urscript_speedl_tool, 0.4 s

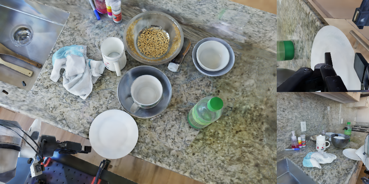R -190 928 52, 90 42 -7, -43 90 -7, 33. Camera 1145, 0 96 28, 100 0 0

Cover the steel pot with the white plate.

speedl(in_tool([0.000, 0.029, 0.017, 0.00, -0.01, 0.00]), a=5)
rq_move(162)
